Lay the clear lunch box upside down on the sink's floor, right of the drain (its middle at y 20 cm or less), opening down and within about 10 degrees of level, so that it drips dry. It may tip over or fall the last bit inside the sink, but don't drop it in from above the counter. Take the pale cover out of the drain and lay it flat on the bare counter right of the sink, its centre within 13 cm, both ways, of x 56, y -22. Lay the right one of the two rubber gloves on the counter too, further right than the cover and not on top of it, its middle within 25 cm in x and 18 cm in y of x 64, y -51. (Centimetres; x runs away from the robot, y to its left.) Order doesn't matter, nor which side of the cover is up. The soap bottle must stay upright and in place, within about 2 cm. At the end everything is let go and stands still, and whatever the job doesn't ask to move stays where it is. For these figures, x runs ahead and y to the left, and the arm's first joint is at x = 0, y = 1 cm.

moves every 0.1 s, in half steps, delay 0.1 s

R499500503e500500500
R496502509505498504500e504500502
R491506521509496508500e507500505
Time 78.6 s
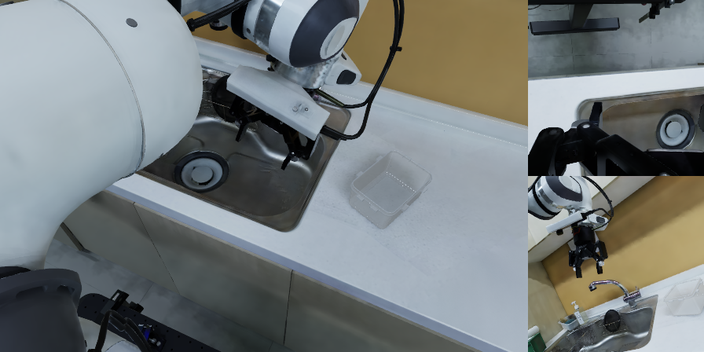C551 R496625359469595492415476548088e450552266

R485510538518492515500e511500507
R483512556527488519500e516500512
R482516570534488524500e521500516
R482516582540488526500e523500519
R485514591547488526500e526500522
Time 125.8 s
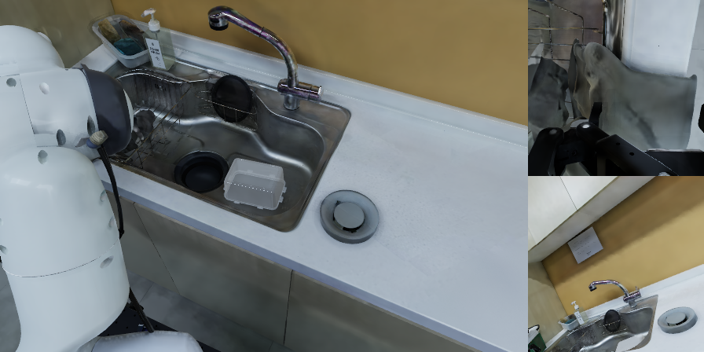C551 R372698420513597522463525410089e432576328

R481516520503500505500
R481514520503500505500
R481514520503500505500
R483514519
R488512516
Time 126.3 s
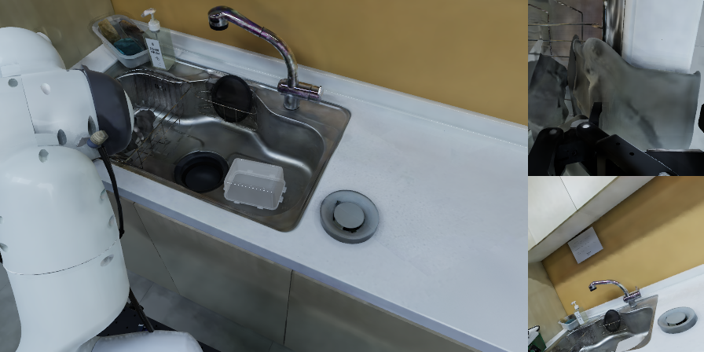C551 R370699421511597523463526411089e432577329

R493506511
R497502506
R498498504
hold
hold
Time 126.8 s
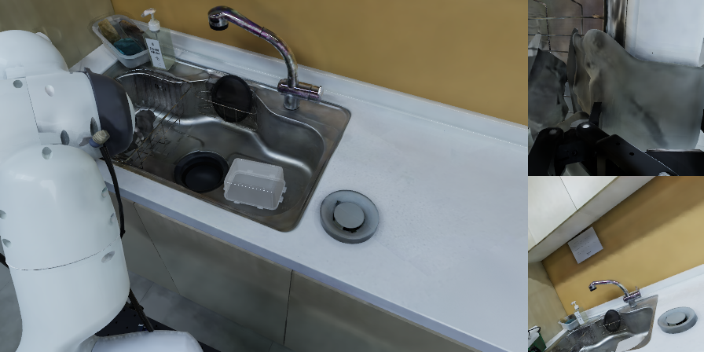C551 R369701423510597523463525411089e431579330

hold
hold
hold
hold
hold
R502498499500500500467
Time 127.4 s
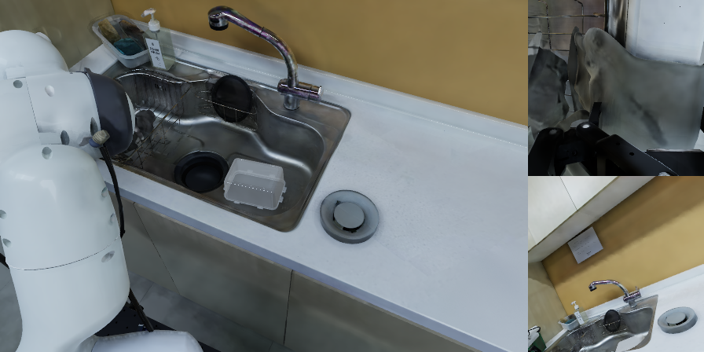C551 R369700423510597523463525411089e431579330

R502498499500500500467
R503500498500500500469
R503502498500500500474
R504504500498502501476
R504506500498502501477
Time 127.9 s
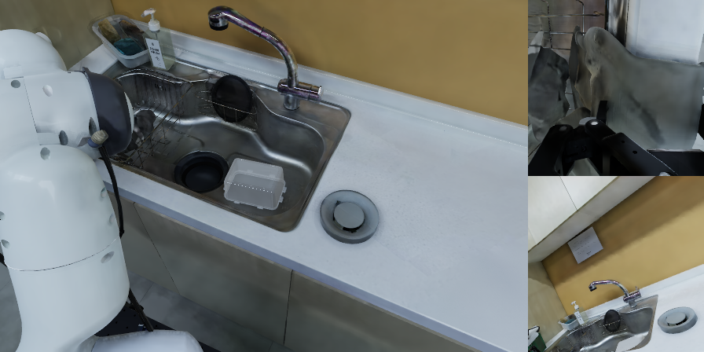C551 R369700423510597524463526411078e432578330

R504506500498502501477
R504506500
R504506500
R504506500
R504506500
R506490499
R509476500
R516450496497502502490
R523424492495502503490
R539384487487500505490
R556350482481500506490
R564322484481500506490
R566310487480500505490
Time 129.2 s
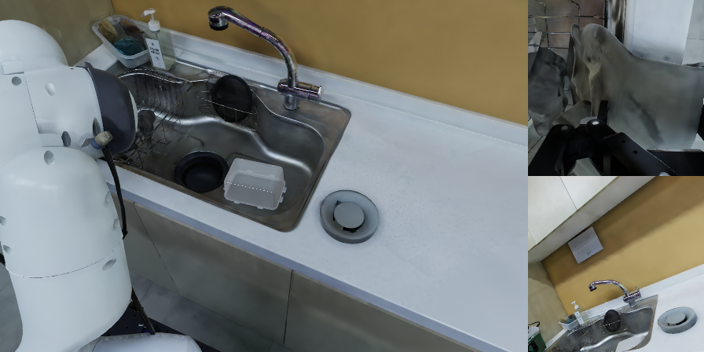C551 R370687421505599516461517409077e435574326

R559324487481498504490
R537356472479496503490
R516402463480494505490
R504434463481492504490
R502464467484492504490
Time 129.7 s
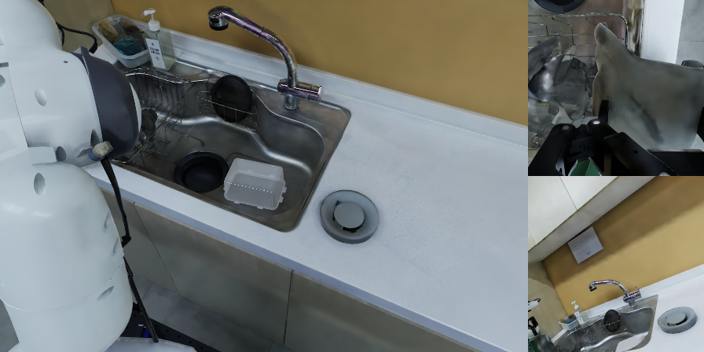C551 R379660423503599510459511410076e439566318

R501482469488492502490
R501492469488494502490
R499494470489494501490
R499492470489494501490
R498492471489494501490
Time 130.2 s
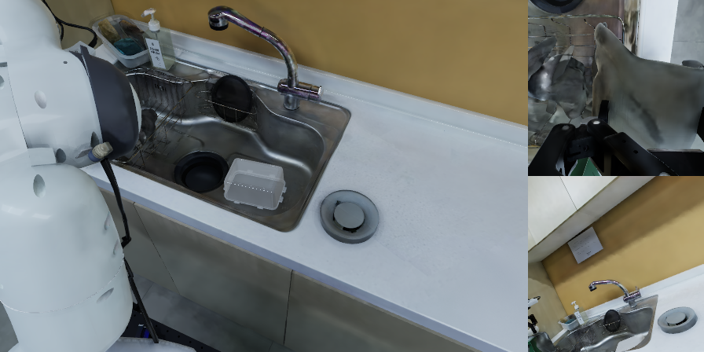C551 R379659422503600508459508409076e440566317

R499492478492494502490
R501492486496496500490
R504494491
R504496495
hold
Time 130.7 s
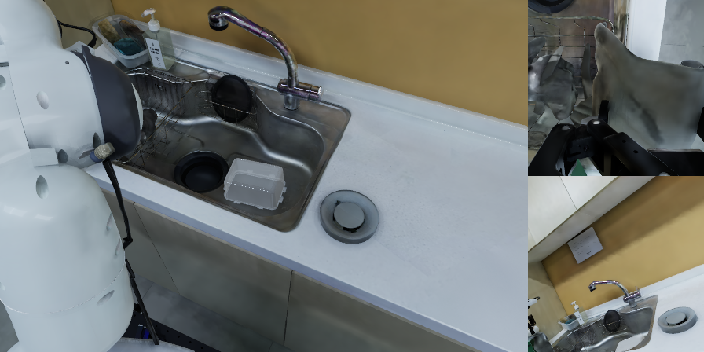C551 R379658419502600504462505408076e440566317

hold
hold
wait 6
R516500496
R533496493502504499490
R564486487502506499490
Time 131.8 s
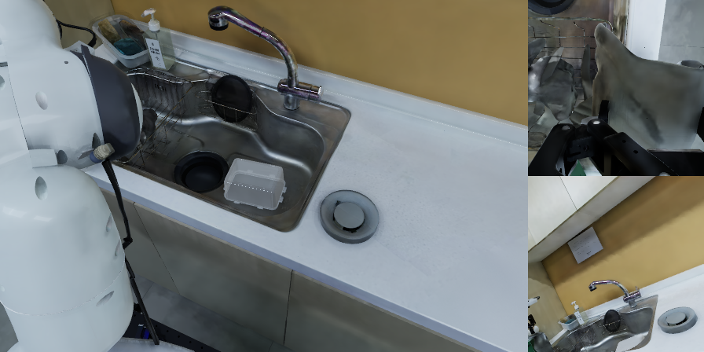C551 R380658419502600504461504408076e441564315

R591478482502508499490
R620470475504510500490
R640466471506512499490
R651466466508512498490
R654470467508512498490
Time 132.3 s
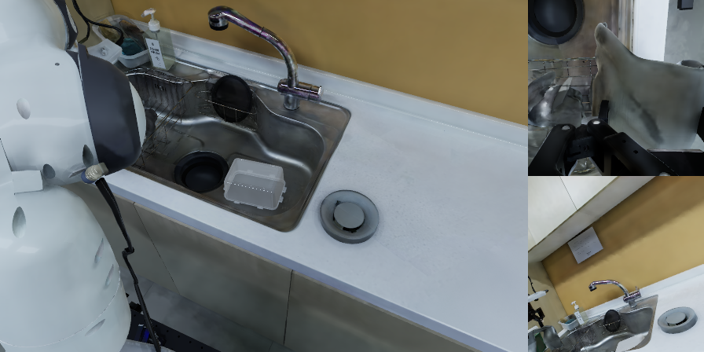C551 R401653415503600502455503411076e444559306

R654476467510514497490
R653484470510514497490
R652492471510516497490
R651498474510516497490
R650502476511516499490
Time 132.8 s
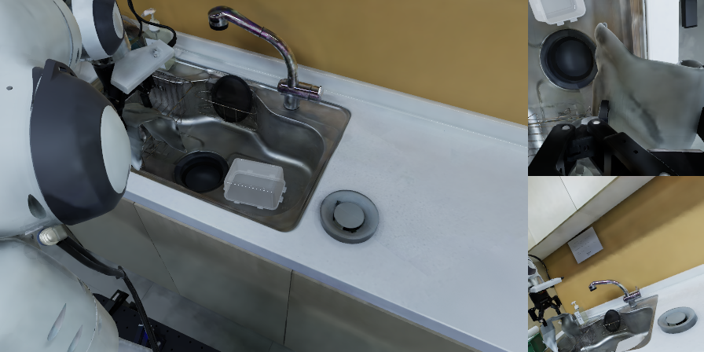C551 R431650409506600503446506416076e445554292

R649502479511516499490
R649502479511516499490
R649502482510516497490
R647502483508516498490
R646504486508514498490
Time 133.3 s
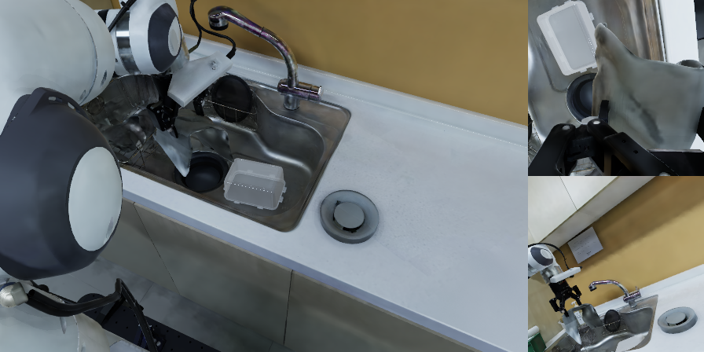C551 R461651404508600504436509423076e447553286

R647504487510514497490
R650504488510514497490
R652504487509514495490
R653504489509514495490
R654504491508514493490
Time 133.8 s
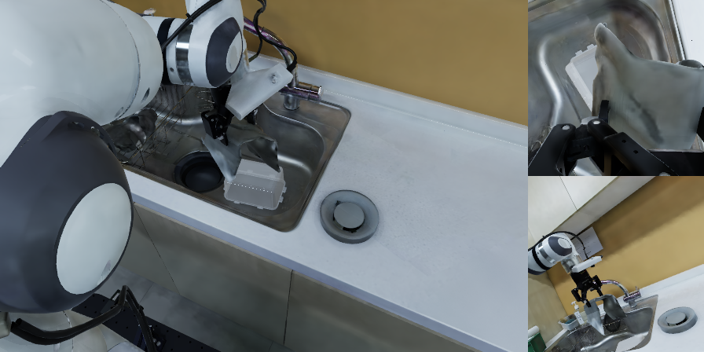C551 R490651399509599506428511432076e450553284

R655506492506514494490
R658510495505514493490
R662510502505514493490
R667510506505514493490
R669510509505514493490
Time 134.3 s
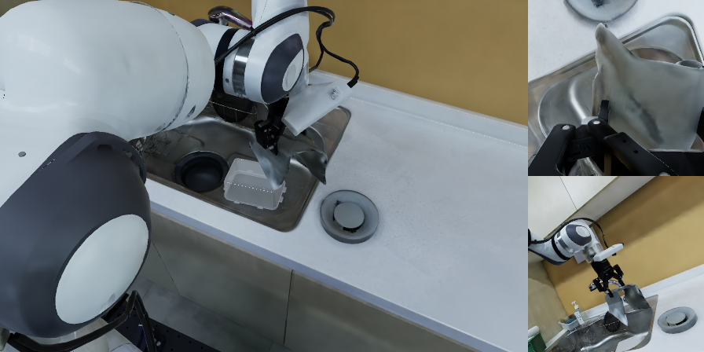C551 R517652392511599508420513441076e455553286

R672510510502514492490
R673510512502514492490
R675510513502514492490
R677512512502514492490
R679512511502514492490
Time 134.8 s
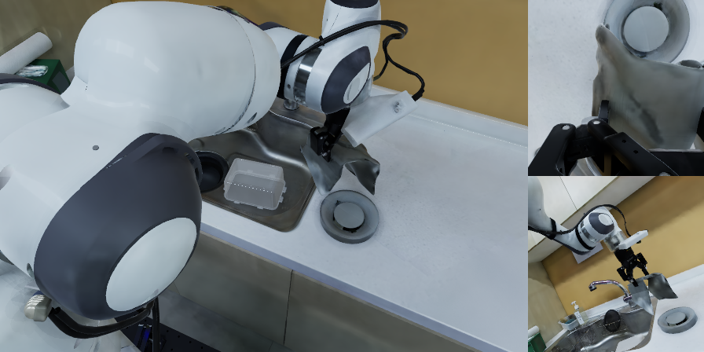C551 R546652387514599508414516451076e465556292

R680512512502514492490
R680514512503514494490
R679518511503514494490
R672526507502512496490
R667534506502510496490
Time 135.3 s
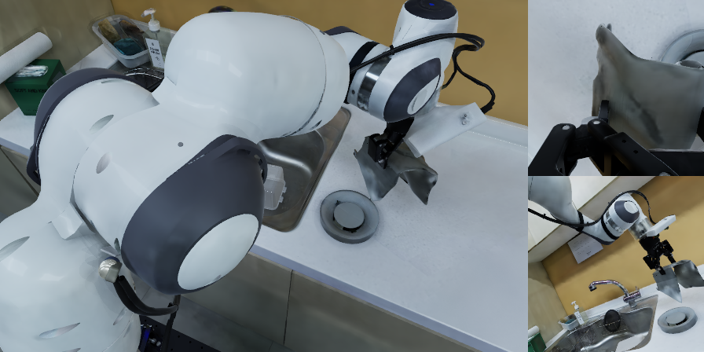C551 R576653383518598508410520461076e477562299

R654542504
R646548502
R637554498
R633558495
R632562494
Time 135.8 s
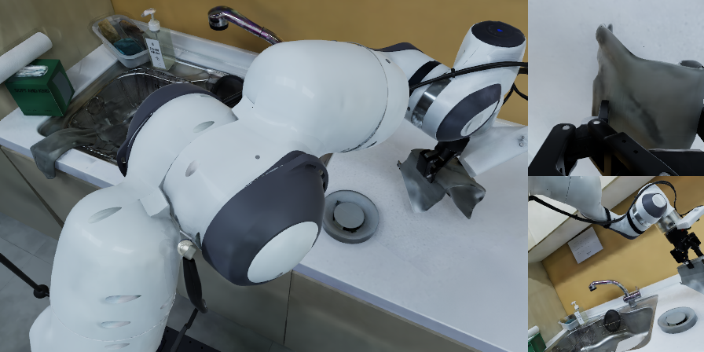C551 R600661378519598508409521464076e491572305

R633562491
R629566484
R623570478
R596576466
R570576462
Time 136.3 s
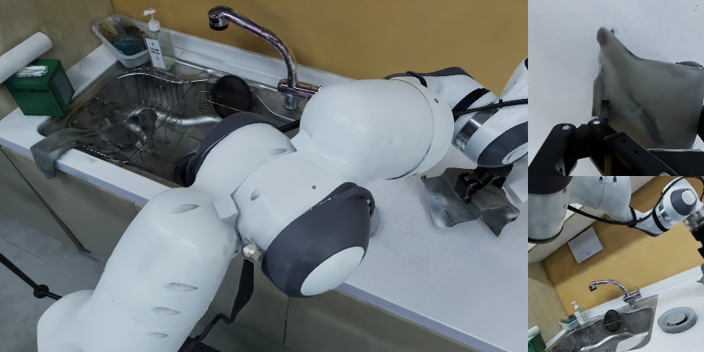C551 R620670370519598509409521464076e503583307

R536572454
R515564454
R501558453
R487556450
R477554444
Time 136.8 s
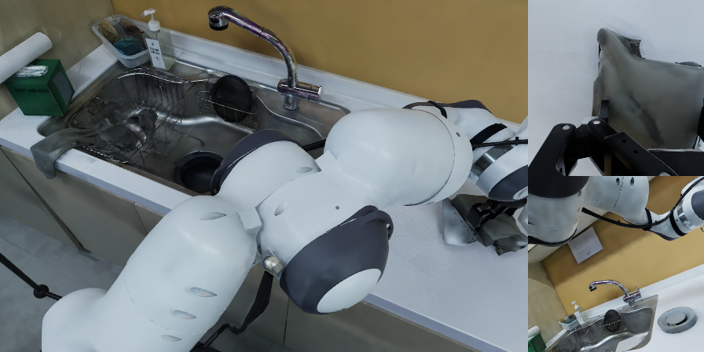C551 R624681360519598508409520464076e507586305

R467556434
R464558433
R464560433496496500490
R470558448494496501490
R478554462494494501490
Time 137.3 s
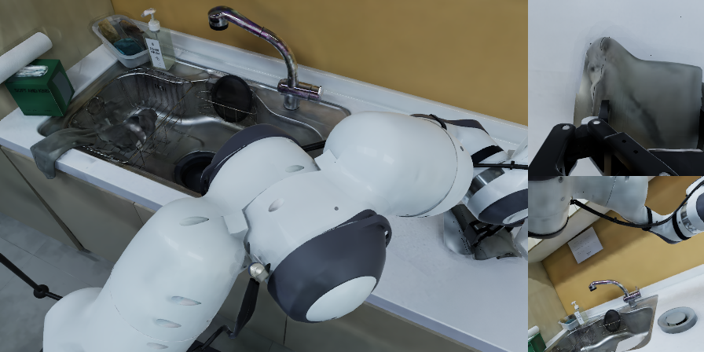C551 R621683353519598510409522465076e505582302

R485550474494494501490
R493544483495496499490
R496538489
R497538490
R498536492
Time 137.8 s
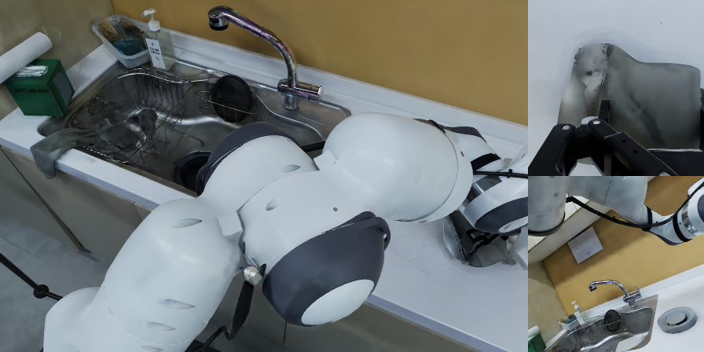C551 R619685350518598509409520465076e504580301

R498536492
R500536491
R500536493
R500536493496496498514
R500536493496496498513
R500536493496496498513
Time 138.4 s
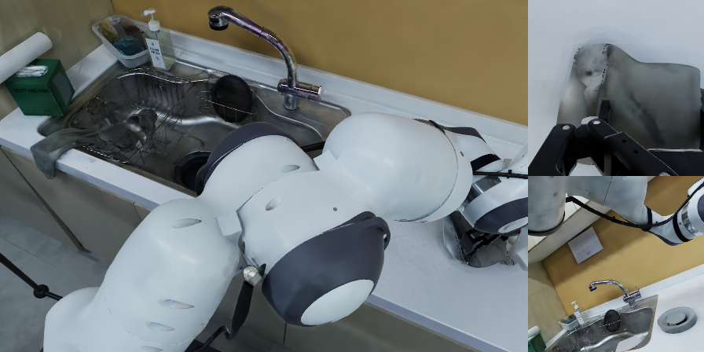C551 R619686350518598509409520464082e504580301

R501532495496498498506
R504522500
R502518499
R502516499
R501514497
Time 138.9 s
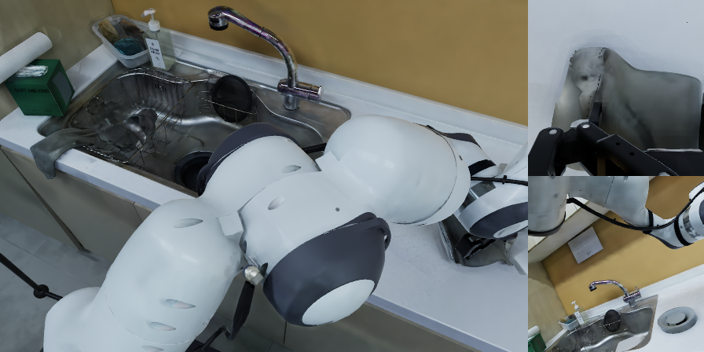C551 R619688350519598509409521464089e504580301

R501514497
R501514497
R501514497
R498502497
R495488496
R490462494
R486438492
R478404490
R471376489
R466368489
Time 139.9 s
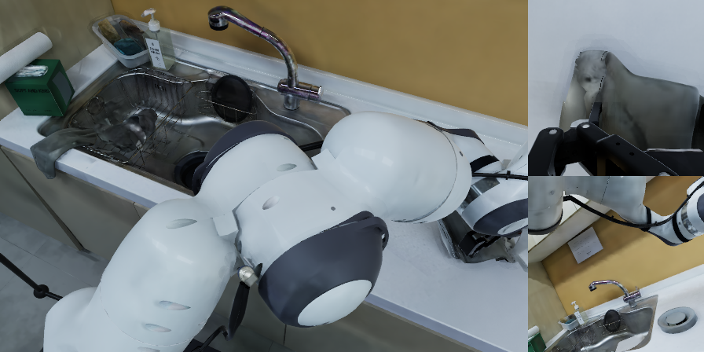C551 R619681349520598509410522463089e502578300

R465374490
R466402489
R470426492
R475456493
R479472496
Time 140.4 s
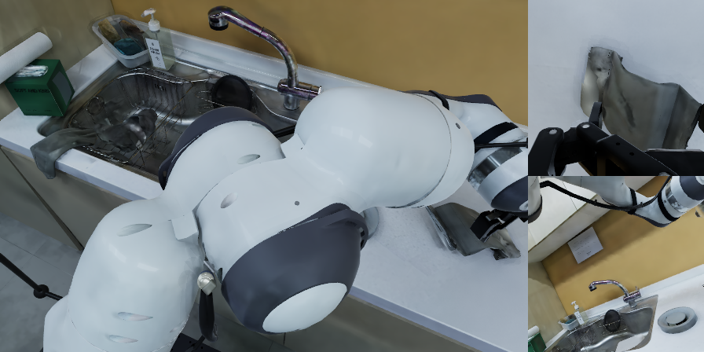C551 R616664348520598509410522462089e496572297

R484482496
R485484497
R487482498
R487480498
R488480500
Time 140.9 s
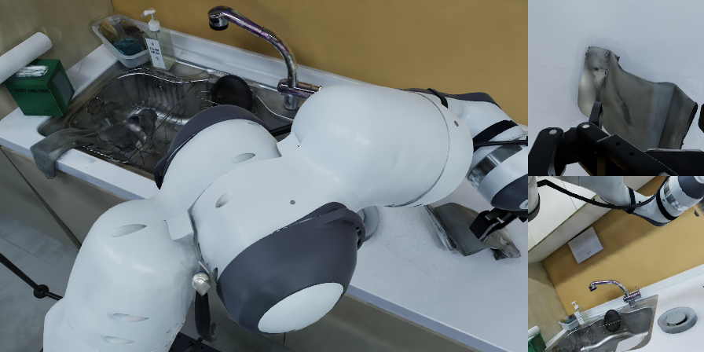C551 R615664347519598508410521462089e495571297

R491484500
R496490500
hold
R502504499
R502506499
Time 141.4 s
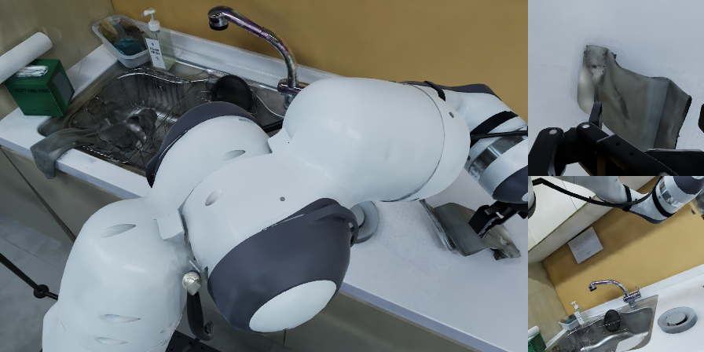C551 R614661347519598507409520463089e494570296

R503506501
R503504501
R504502502
R504502502
R504502502
